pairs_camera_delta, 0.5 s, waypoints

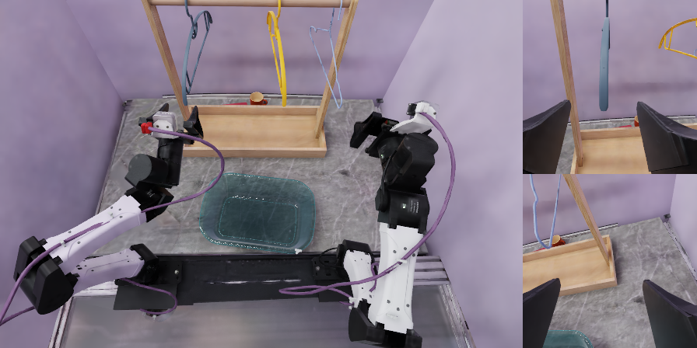R 283 -112 704, 8 -80 60, 97 20 15, 87. L -205 -165 719, 8 -99 12, 100 8 -2, 72. Camera 940, 1 -51 -86

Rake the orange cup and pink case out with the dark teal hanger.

L: position x=+8 y=-77 z=+56 rotation rx=+8.2 ry=+0.9 rz=+0.3 grip=-1
